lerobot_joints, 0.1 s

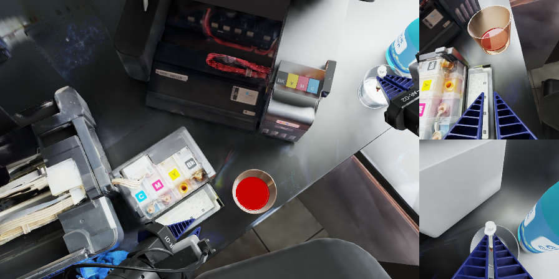R joints 66 -126 -7 -122 -113 -42 -107, 360 -381 79, 79 21 -57, 26 -97 0, 8. L joints 5 53 -48 -142 13 41 103, 204 26 29, 39 -67 -63, -92 -28 -27, 17. Camera 171 6 929, 20 -6 -98, -28 -96 0
{"right_j1.pos": 65.6, "right_j2.pos": -126.1, "right_j3.pos": -7.5, "right_j4.pos": -122.0, "right_j5.pos": -113.2, "right_j6.pos": -41.6, "right_j7.pos": -106.7, "right_grip.pos": 8, "left_j1.pos": 4.6, "left_j2.pos": 52.7, "left_j3.pos": -48.0, "left_j4.pos": -142.0, "left_j5.pos": 12.5, "left_j6.pos": 41.3, "left_j7.pos": 102.6, "left_grip.pos": 17}

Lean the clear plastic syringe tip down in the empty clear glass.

{"right_j1.pos": 66.4, "right_j2.pos": -127.6, "right_j3.pos": -8.3, "right_j4.pos": -121.5, "right_j5.pos": -114.7, "right_j6.pos": -41.2, "right_j7.pos": -106.7, "right_grip.pos": 0, "left_j1.pos": 4.6, "left_j2.pos": 52.3, "left_j3.pos": -48.3, "left_j4.pos": -141.1, "left_j5.pos": 12.4, "left_j6.pos": 40.6, "left_j7.pos": 102.9, "left_grip.pos": 17}
